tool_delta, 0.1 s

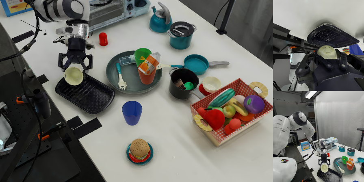R -256 910 807, -6 60 -80, 100 -1 -8, 76. Camera 982, 0 78 63, 100 0 0

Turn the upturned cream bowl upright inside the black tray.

R499501502501499499485
